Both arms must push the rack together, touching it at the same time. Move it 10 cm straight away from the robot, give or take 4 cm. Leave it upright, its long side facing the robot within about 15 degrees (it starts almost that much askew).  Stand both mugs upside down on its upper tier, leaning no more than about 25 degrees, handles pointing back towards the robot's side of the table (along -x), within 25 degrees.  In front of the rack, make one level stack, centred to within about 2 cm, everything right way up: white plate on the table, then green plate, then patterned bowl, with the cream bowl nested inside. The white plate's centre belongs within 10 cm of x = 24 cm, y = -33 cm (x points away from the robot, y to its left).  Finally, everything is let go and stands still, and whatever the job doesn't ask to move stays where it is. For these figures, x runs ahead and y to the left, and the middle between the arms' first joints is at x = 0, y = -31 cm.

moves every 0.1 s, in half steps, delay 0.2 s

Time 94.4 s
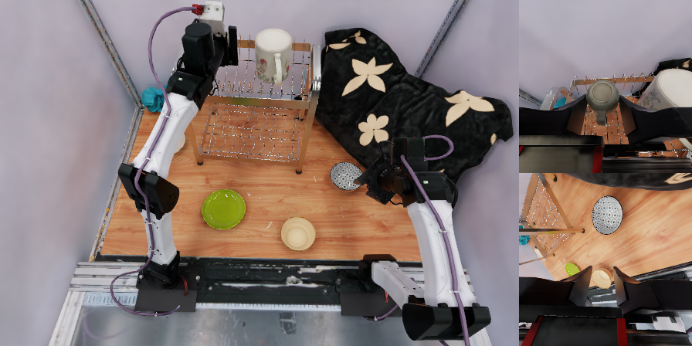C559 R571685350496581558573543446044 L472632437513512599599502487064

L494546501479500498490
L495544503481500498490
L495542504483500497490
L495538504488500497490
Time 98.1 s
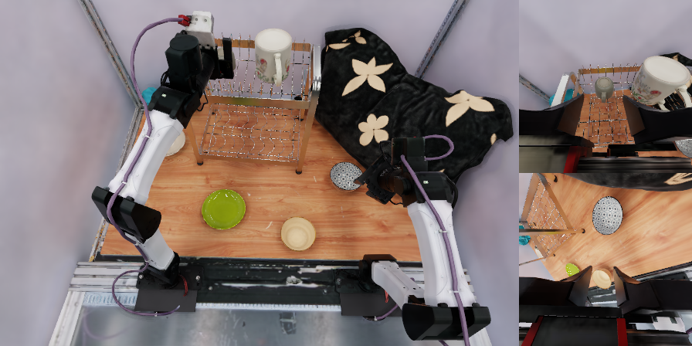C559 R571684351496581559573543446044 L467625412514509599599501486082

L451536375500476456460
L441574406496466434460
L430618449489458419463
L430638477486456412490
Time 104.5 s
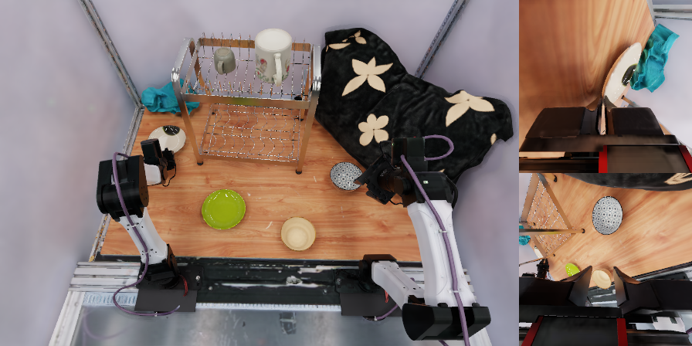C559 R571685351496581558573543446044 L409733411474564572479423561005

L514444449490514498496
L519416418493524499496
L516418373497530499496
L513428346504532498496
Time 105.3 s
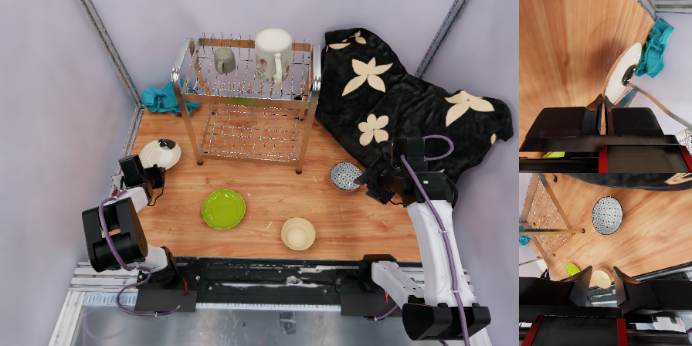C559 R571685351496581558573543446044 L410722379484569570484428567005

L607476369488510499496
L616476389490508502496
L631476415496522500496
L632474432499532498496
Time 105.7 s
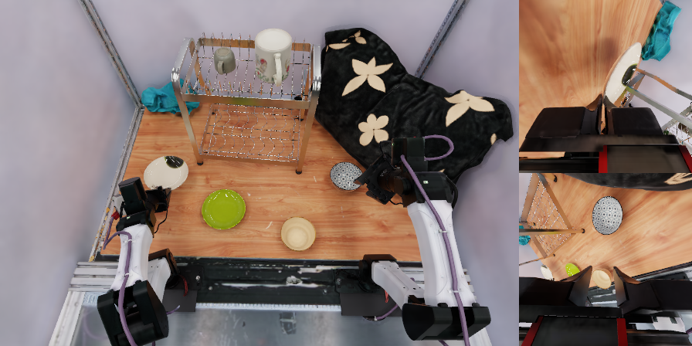C559 R571685351496581558573543446044 L426713360489567574493425566005

L646470450501556497496
L666452463509576496496
L682434484517592494497
L695422502522600490497
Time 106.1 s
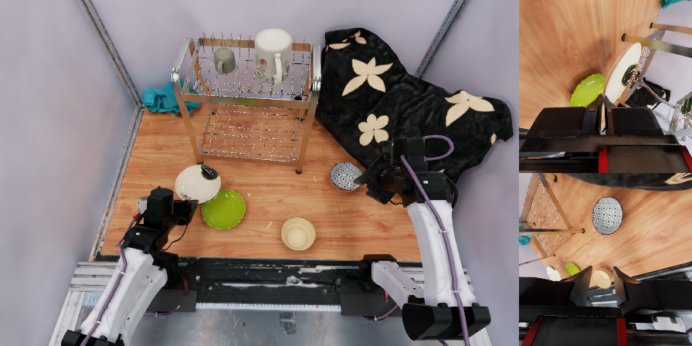C559 R571685351496581558573543446044 L451713348514569571516427567005

L700430527521596488496
L703436543520592486496
L699442558519582484496
L695444569518574483496
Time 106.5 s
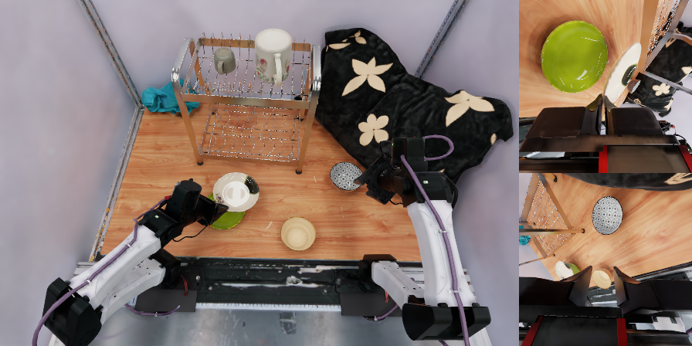C559 R571685351496581558573543446044 L477714347542573554547432557005

L669452570522558481496
L647458566523546478496
L603480547521530479496
L571500533518520481496
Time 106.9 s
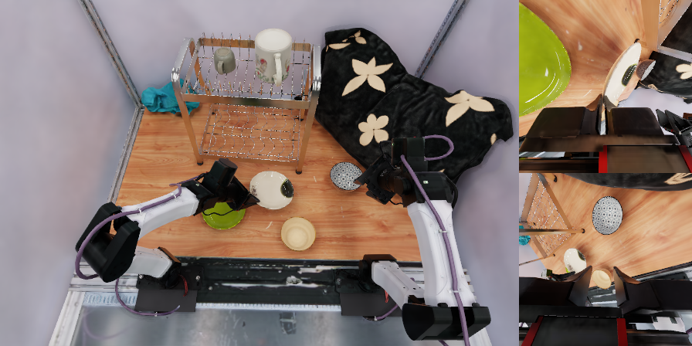C559 R571685351496581558573543446044 L499717357555574538561433542005

L546514518514512483496
L535522510512510483496
L527526501509508487496
L522524496506508489496
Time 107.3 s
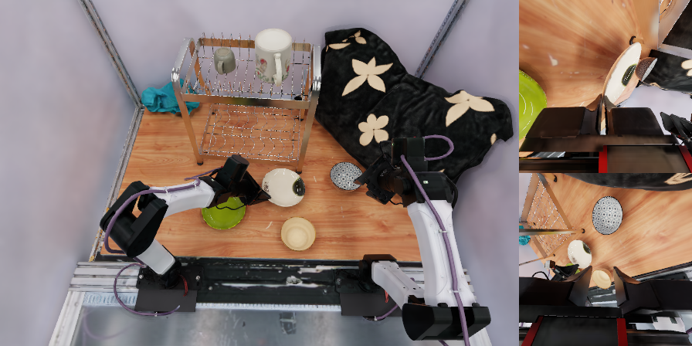C559 R571685351496581558573543446044 L505724361558572537561431538005

L521516497505508491496
L520512495505508491496
L519504493503508492496
L515502491502508495496
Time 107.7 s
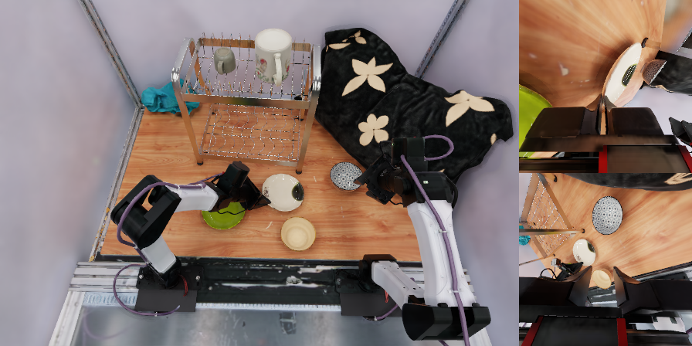C559 R571685351496581558573543446044 L505731361559572537561430537005

L512498488500506496496
L510498489501506497496
L509498487499506498496
L510498489499506498496
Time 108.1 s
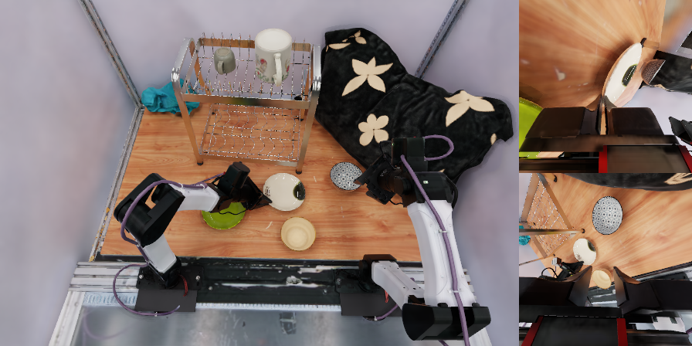C559 R571685351496581558573543446044 L506731361560571538560429536005

L510498489499506498496
L507498490
L506496493
L503496497
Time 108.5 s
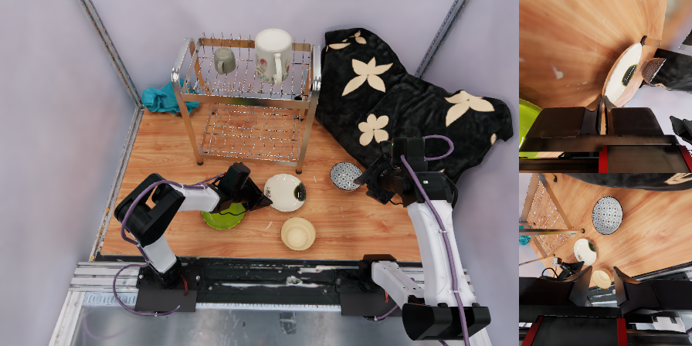C559 R571685351496581558573543446044 L506731360561570537561429535005

hold
hold
hold
hold
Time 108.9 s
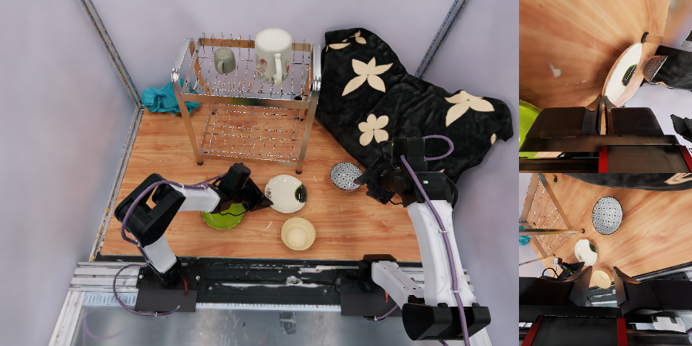C559 R571685351496581558573543446044 L507731359561570536561429535005

hold
hold
L501498502
L501498502
L501498502
L501498502
L501498502
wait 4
L500500500498500501514
L498502496497500503514
L482494484494502505513
L464486470491502509500
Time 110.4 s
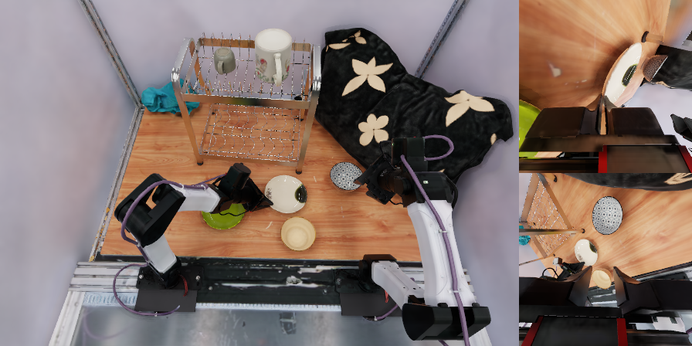C559 R571685351496581558573543446044 L507731359562570535561429535016

L445464453488506512500
L431448437485510516500
L398450428480522524516
L370464419476532533516
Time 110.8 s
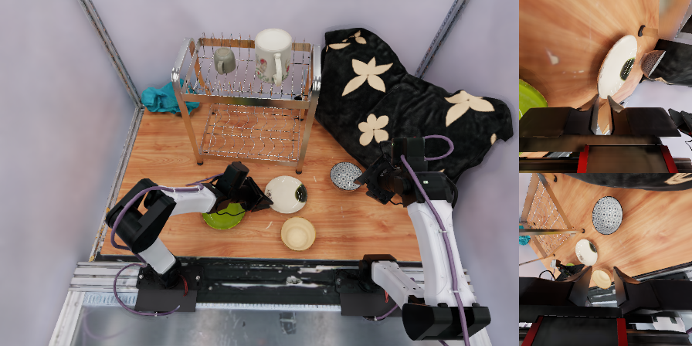C559 R571685351496581558573543446044 L505723356564570534561428533018

L348476425478540532512
L341480424479548527500
L337494428487546510500
L338504432493546494500
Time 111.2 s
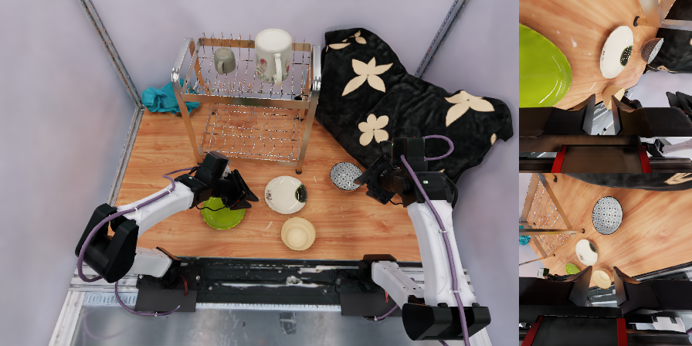C559 R571685351496581558573543446044 L486712352561575526571434526034

L344526435502536481500
L354540437510528473500
L374556433510520469500
L391560436509512467500
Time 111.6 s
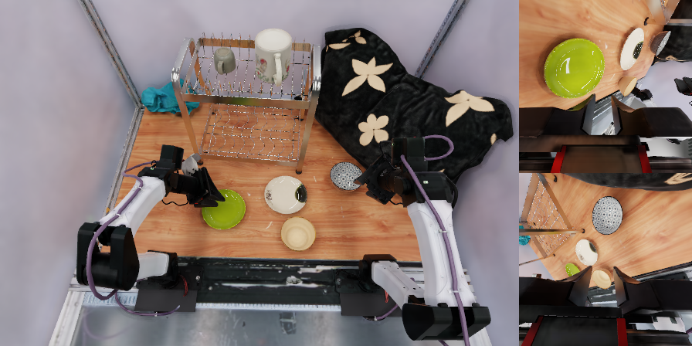C559 R571685351496581558573543446044 L459713351565572525571431517034

L421552444498502468500
L442542452490494469500
L481518458488498475500
L505504463490502478500
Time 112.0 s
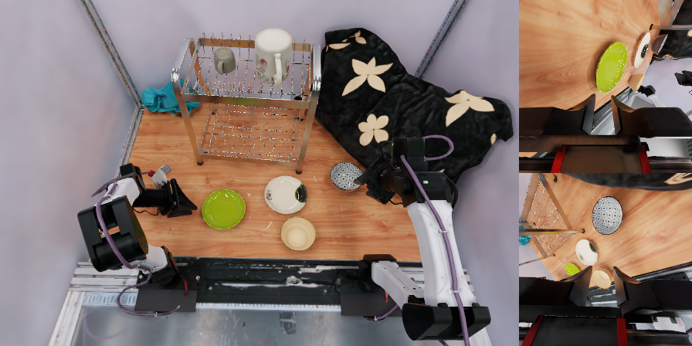C559 R571685351496581558573543446044 L440722348570565530563424516034

L518490467492504482500
L521488470490502483500
L521488470485500483500
L521488470485498483500
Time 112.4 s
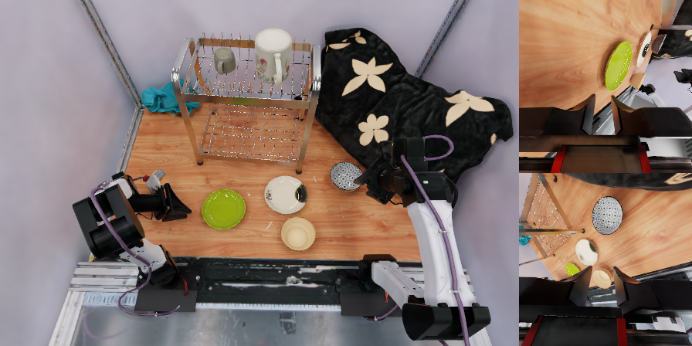C559 R571685351496581558573543446044 L438724347572563531562423514034

L521490473484498485500
L515494475485498487500
L511496482489498490500
L508498488493498494500
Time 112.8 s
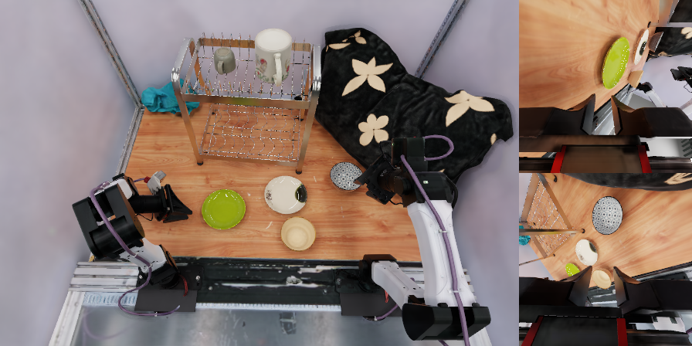C559 R571685351496581558573543446044 L440723345575560529558420517034

L504498494
hold
hold
L497498503
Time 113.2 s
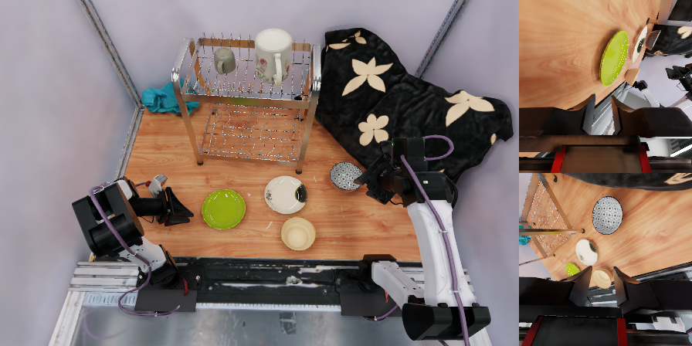C559 R571685351496581558573543446044 L441723343576559527555419520034

L497498503
L497500503
hold
hold
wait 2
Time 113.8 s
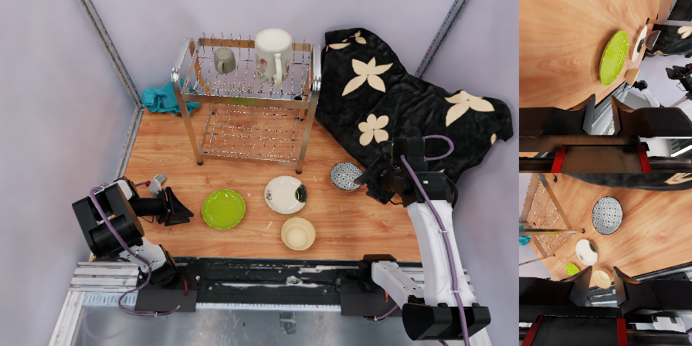C559 R571685351496581558573543446044 L441723343576559527555419520034

L505516520503496503500
L509532538507494506500
L523544540506494504500
L534546535
L539536528501496497500
L540526524498496496500
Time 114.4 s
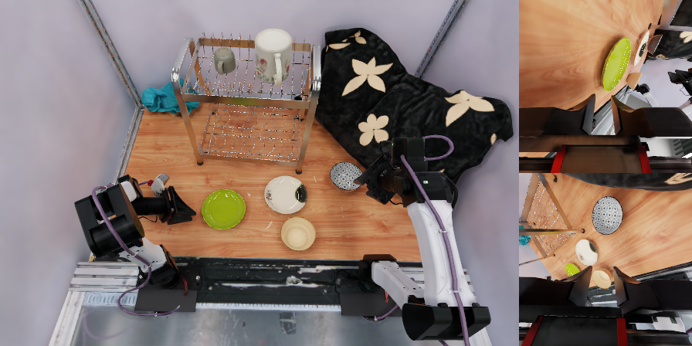C559 R571685351496581558573543446044 L443727346574560529557420520034

L540516515497500495500
L540510506498504496500
L529506504
L517504503
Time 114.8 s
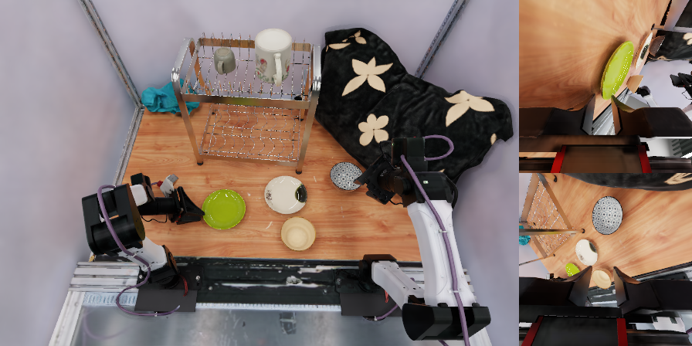C559 R571685351496581558573543446044 L449730347575560528556420521034

L507502506
L504502505
L503502503
L505502502
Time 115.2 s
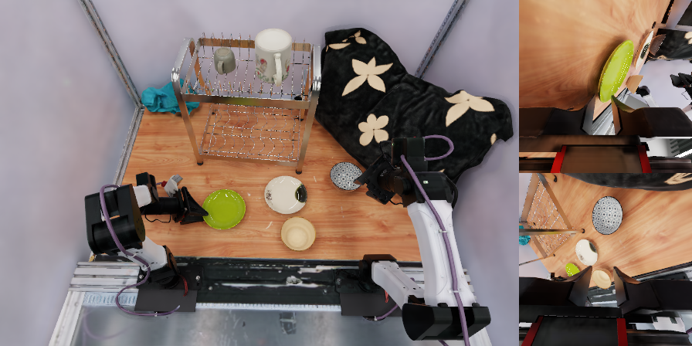C559 R571685351496581558573543446044 L451731347575560527556420522034

L505502502
L504500500
hold
hold
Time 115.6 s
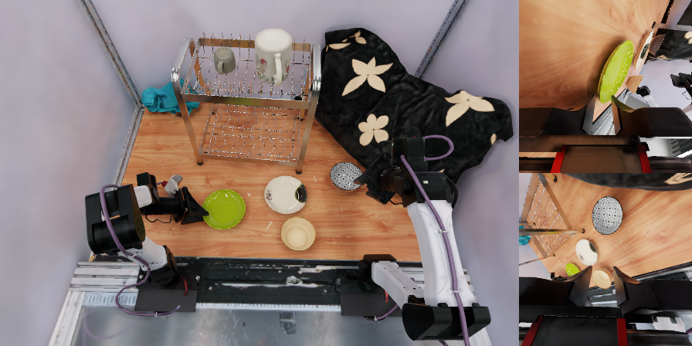C559 R571685351496581558573543446044 L451731347576560527556420521034

hold
L500508500
L500518500
L500516500499500498466
L500514500497500499466
L500508500497500499479
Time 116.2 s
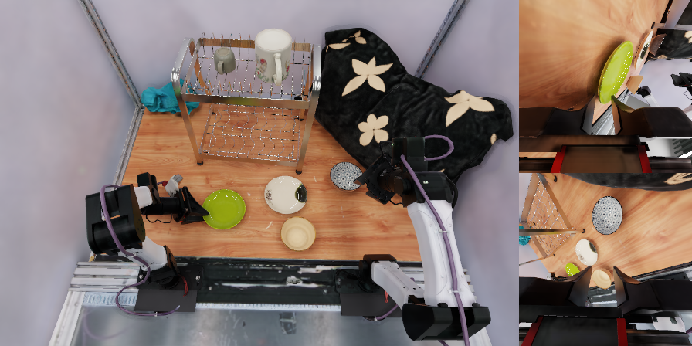C559 R571685351496581558573543446044 L451732347576559528556419520022

L500506500
L501506497
L501504497
L504484494489496496497
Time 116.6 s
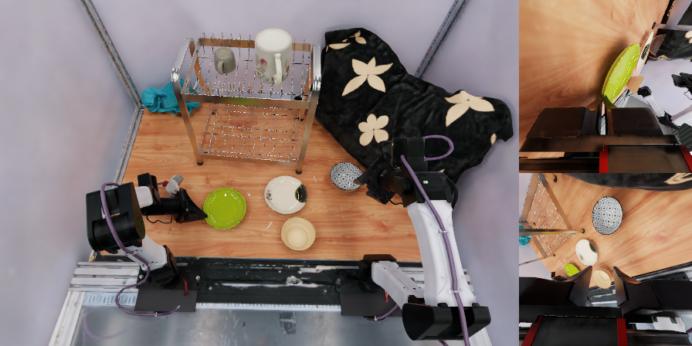C559 R571685351496581558573543446044 L451732348576559528556419519004

L505460491482492495497
L524432513486484498497
L540406539494478501497
L570410565505474502497
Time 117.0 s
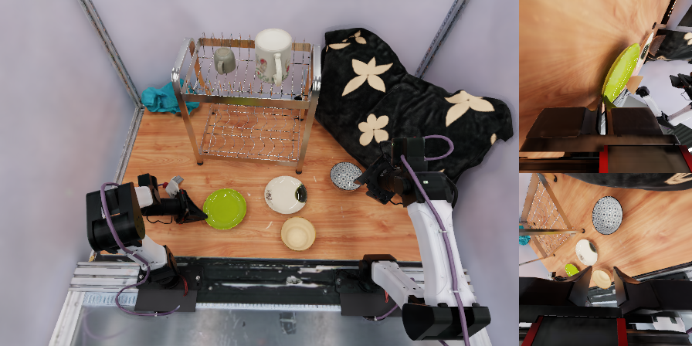C559 R571685351496581558573543446044 L452730346576559527553419526004

L587428579508468503497
L609450579505464502497
L625462574502460499497
L637464571504458500497
